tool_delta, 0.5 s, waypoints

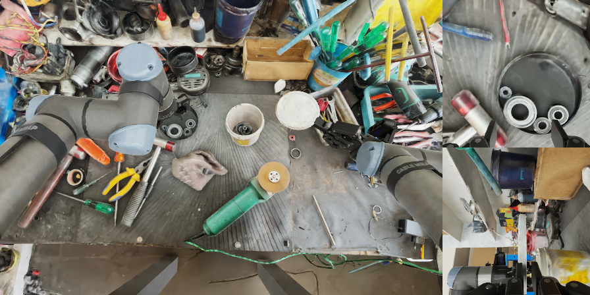R 255 648 239, -84 0 54, 0 100 -1, 13. L -149 718 268, 0 100 0, 85 0 53, 61. Camera 793, 0 97 26, 100 0 0

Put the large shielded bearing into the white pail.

R500500500500500500487 L500497526500500500500
